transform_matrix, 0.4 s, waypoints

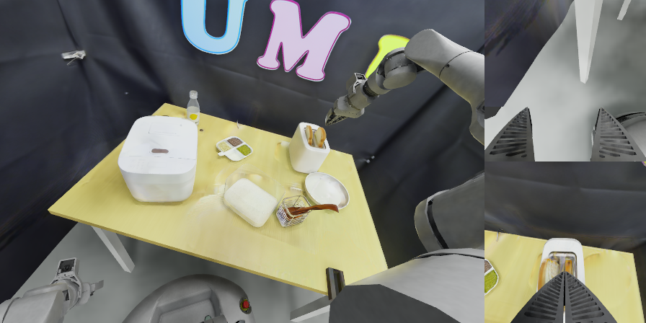R 601 -644 259, 48 -17 -86, -33 -94 0, 0. L 340 343 -226, 35 18 -92, 4 -98 -18, 119. Base. Head -21 46. Camera 52 3 656, 64 -34 -69, -30 -94 18
right matrix: 0.811 -0.333 0.480 0.601 -0.289 -0.943 -0.166 -0.644 0.508 -0.004 -0.861 0.259; gripper: 0.000
left matrix: 0.935 0.038 0.351 0.340 -0.028 -0.983 0.180 0.343 0.352 -0.178 -0.919 -0.226; gripper: 0.119
base: 0.000 0.000 0.000
head: -0.360 0.808

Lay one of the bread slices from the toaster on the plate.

right matrix: 0.811 -0.333 0.480 0.595 -0.289 -0.943 -0.166 -0.651 0.508 -0.004 -0.861 0.256
left matrix: 0.935 0.037 0.354 0.340 -0.027 -0.984 0.174 0.343 0.355 -0.172 -0.919 -0.226
base: 0.000 0.000 -0.002
